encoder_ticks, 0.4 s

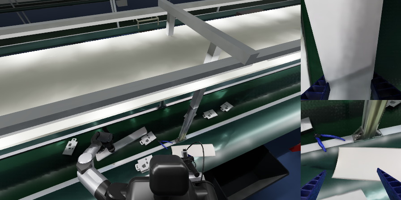R joints 25 -12 8 -135 -12 48 -93, 336 -216 88, 80 12 -59, 14 -99 -2, 103. L joints -59 68 -69 -65 94 63 -41, 414 396 51, 0 0 -100, 86 51 0, 63. Camera -50 38 1284, 65 0 -76, -2 -100 -2
2332,1915,2135,515,1911,2594,991,103,1380,2822,1258,1303,3115,2768,1580,63

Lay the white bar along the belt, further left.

2332,1915,2135,515,1911,2594,991,103,1425,2864,1276,1348,3155,2756,1727,40
